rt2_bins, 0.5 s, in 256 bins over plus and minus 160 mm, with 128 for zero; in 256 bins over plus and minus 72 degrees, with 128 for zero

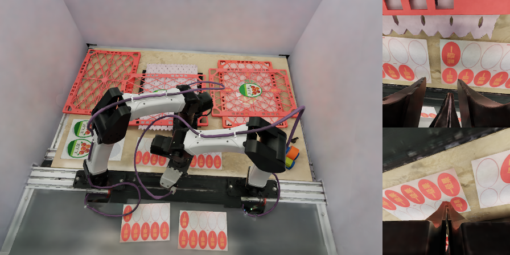R 94 -27 53, 0 0 -100, 33 94 0, 0. L 177 -17 68, 1 6 -100, 0 -100 -6, 45. Camera -180 -47 867, 46 0 -89, 5 -100 2

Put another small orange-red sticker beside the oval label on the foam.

0 128 128 128 128 128 128 255 129 129 124 128 128 128 127
